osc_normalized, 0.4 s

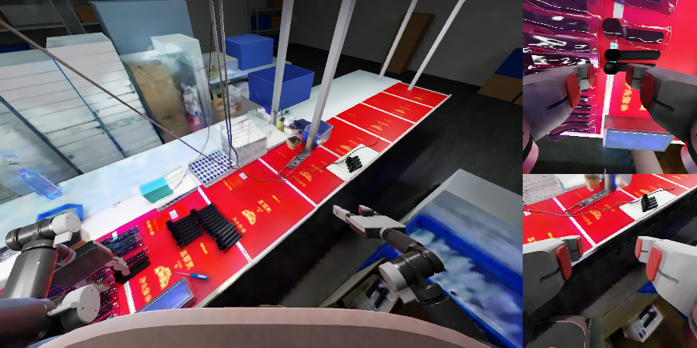R 543 -416 202, 76 -1 -65, -1 -100 -1, 106. L 276 632 68, 1 0 -100, 69 -73 0, 66. Base. Camera 79 2 940, 69 0 -73, 0 -100 0

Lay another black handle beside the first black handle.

[0.000, 0.000, 0.000, 0.000, 0.000, 0.000, -1.00, -0.006, -0.008, 0.086, -0.002, 0.005, 0.000, -0.99, 0.000, 0.000, 0.000]
